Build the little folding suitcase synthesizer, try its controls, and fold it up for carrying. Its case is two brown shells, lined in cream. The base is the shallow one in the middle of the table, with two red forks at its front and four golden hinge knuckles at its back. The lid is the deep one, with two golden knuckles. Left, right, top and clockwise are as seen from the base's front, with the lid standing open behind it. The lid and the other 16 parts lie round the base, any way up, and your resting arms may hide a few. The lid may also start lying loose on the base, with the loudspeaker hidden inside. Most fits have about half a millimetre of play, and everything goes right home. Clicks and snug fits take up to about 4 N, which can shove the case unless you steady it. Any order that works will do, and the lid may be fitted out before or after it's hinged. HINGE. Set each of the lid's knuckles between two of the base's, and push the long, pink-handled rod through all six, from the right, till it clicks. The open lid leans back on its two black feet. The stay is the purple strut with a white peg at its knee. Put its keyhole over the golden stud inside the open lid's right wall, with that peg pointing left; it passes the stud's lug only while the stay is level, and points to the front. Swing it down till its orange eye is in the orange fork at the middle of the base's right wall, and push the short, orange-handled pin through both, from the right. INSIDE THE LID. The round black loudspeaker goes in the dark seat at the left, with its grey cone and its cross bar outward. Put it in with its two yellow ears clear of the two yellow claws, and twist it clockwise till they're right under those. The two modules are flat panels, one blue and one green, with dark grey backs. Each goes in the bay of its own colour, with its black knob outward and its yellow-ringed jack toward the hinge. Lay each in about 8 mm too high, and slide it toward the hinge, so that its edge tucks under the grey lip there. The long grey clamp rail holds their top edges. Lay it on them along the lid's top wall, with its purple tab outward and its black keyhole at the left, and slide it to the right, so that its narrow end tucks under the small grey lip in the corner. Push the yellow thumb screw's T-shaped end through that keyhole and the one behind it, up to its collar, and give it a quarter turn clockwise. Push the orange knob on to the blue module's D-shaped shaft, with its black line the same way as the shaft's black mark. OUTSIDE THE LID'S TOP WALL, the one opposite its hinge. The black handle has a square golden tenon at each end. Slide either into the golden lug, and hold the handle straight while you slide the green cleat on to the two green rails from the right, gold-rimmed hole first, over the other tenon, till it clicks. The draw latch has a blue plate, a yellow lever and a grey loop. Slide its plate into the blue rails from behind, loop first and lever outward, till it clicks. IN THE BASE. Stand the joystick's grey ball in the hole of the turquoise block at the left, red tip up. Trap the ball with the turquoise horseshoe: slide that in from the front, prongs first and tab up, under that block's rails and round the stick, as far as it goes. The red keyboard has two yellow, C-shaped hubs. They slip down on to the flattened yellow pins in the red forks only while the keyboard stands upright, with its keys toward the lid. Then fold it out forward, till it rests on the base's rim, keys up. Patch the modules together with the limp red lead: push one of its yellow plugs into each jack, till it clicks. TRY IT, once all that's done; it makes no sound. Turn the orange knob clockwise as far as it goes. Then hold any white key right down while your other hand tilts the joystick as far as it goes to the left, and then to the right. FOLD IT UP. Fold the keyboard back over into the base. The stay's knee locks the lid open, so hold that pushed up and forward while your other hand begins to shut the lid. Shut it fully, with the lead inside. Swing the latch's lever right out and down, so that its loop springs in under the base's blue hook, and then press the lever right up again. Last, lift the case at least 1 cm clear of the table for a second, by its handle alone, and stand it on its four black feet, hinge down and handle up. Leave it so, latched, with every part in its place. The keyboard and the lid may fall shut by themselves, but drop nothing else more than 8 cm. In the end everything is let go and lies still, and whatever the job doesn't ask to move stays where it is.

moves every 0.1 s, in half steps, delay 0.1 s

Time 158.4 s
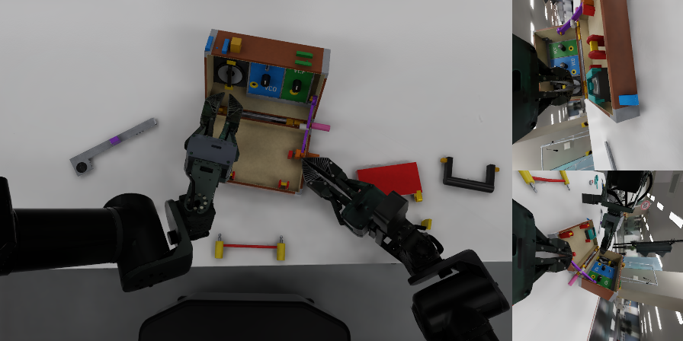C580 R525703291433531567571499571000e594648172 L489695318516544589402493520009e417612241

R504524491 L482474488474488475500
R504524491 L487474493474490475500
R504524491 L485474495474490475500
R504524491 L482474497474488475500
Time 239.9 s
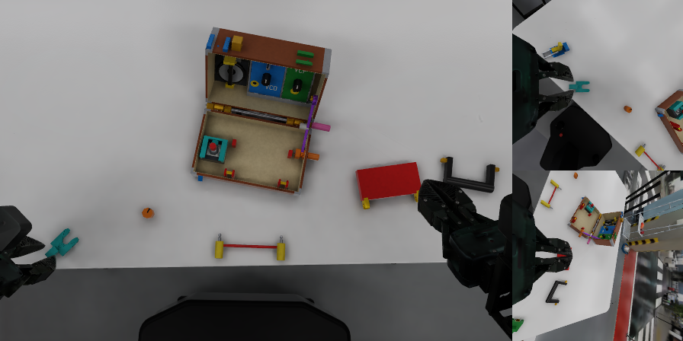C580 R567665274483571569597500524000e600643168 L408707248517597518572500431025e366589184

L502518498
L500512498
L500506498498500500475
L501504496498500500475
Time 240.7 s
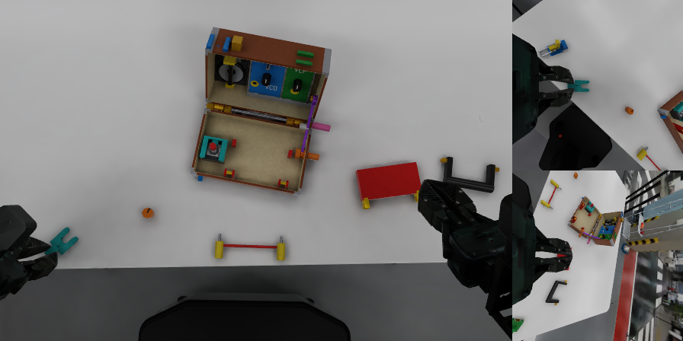C580 R567665274483571569597500524000e600643168 L408710248517597518573500431013e366591185

L503502496
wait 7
R474518507507490504500 L500478498
R451534513513482507500 L500454498
R436542502511478506500e532460439 L496444507
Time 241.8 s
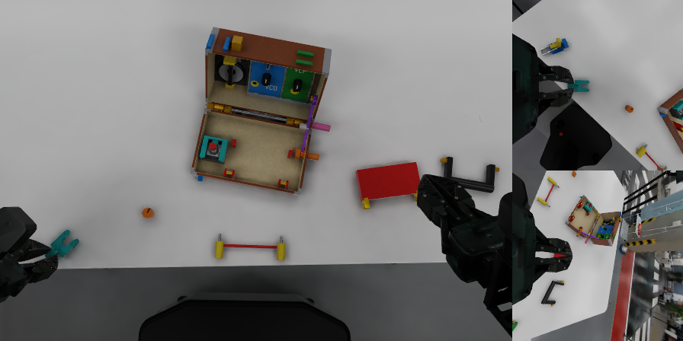C580 R565666277480567572596500527000e601642165 L409708247517597517573499431013e366590185

R435552497509478506500e531462455 L519448518502496502490
R438554502511480508500 L542454523502490502490
R443554499507482507500 L553456529504492499490
R447552502507482507500 L557472532504490499490
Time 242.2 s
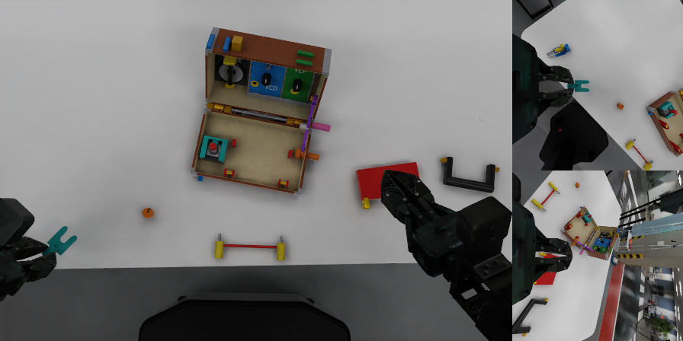C580 R552675279465557574591502542000e605636156 L414698249515597517577500436013e367591187

R447546508511482508500 L565488533504486499490
R448550504509482508500 L575494535503486496490
R465536499503488505500 L544494525502492498490
R466532506505488503500 L544494527502492498490
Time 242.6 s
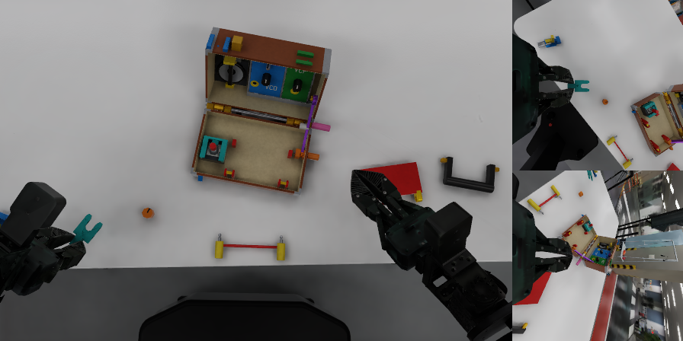C580 R542682280454550573585503552000e605637157 L427696254514597519582499442013e370602193

R456534514511484504500 L553494529502486500490
R447546510511482508500 L573494533502486498490
R464532505507490505500 L545498521500492498490
R468534506505490505500 L545498519500492498490
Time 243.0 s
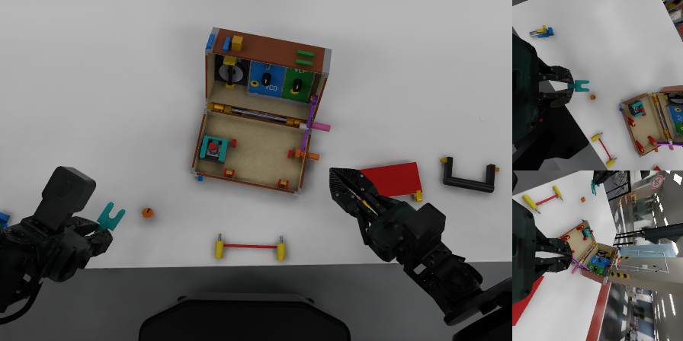C580 R534688283445543571579501561000e602640160 L438696258513597521586499450013e375611200

R457534510511486506500 L554496527502486500490
R451544513511484506500 L574496529500484498490
R466532506505490505500 L545498519500490498490
R487530506 L545498521502492498490
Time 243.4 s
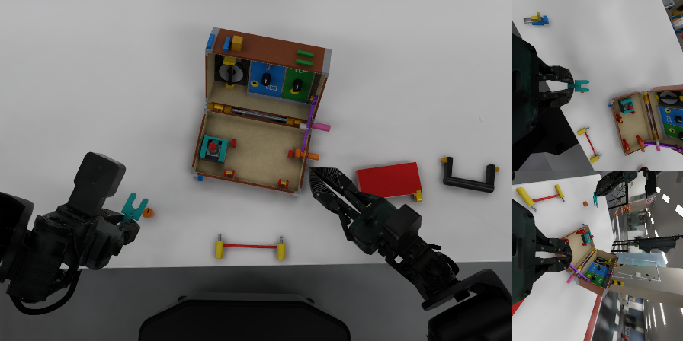C580 R527694285437536569574500568000e598644162 L447695262511597522590500457013e380618205

R491534502502498500500 L556498527502486500490e541540530
R490540500502496502500 L577496525500486498490e550542538
R494528501 L548498518500490498490
R498522502 L543498519500490498490
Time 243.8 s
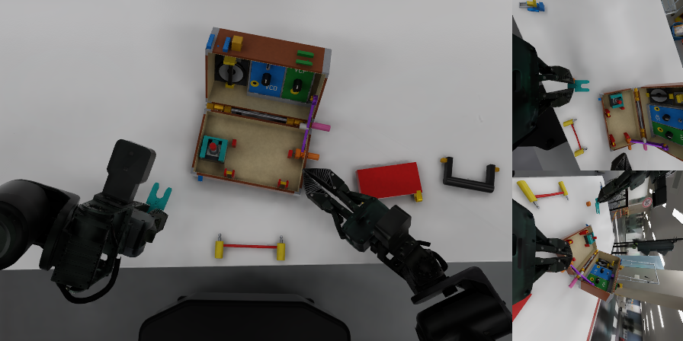C580 R525700285435534568572500569000e595647164 L459695266509597523594499466013e389625212

R496520501 L554498525500486500490
R496526499 L574496527500486498490
R496518499 L548496518500492498490e526496534
R498516500 L539502518500492500490e518488532
